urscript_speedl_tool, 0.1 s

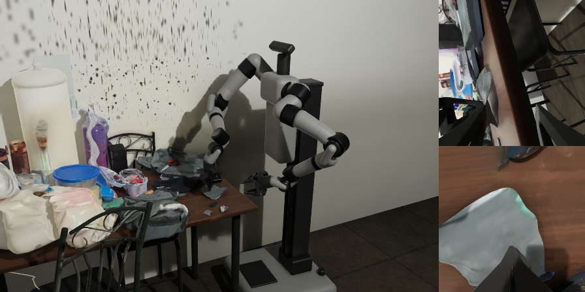R -44 835 1725, 0 100 0, -94 0 -35, 0. L 118 856 1780, -90 35 24, 34 94 -9, 47. Camera 867, 0 34 94, 100 0 0

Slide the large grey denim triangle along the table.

speedl(in_tool([-0.003, 0.001, 0.014, 0.00, 0.00, 0.00]), a=5) # right
rq_move(255) # right
speedl(in_tool([0.000, 0.000, 0.000, 0.00, 0.00, 0.00]), a=5) # left
rq_move(118) # left
